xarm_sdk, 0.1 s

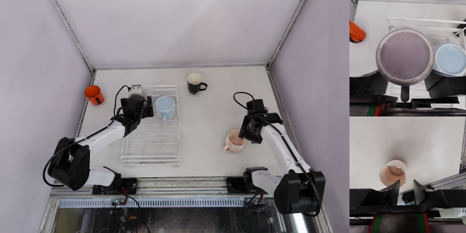R 190 -309 114, 31 -16 -94, -37 -93 3, 42. L 353 201 135, 84 7 -54, 7 -100 -1, 88. Camera -180 -4 953, 51 3 -86, 0 -100 -4
right.set_servo_cartesian([190.2, -308.9, 114.0, 178.0, -20.3, -21.3])
right.set_gripper_position(402)
left.set_servo_cartesian([352.7, 200.9, 134.6, -179.0, -57.1, 3.2])
left.set_gripper_position(850)

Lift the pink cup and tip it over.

right.set_servo_cartesian([194.5, -307.8, 92.8, 179.2, -21.1, -21.2])
right.set_gripper_position(400)
left.set_servo_cartesian([355.0, 196.8, 103.3, -179.4, -58.9, 3.9])
left.set_gripper_position(469)
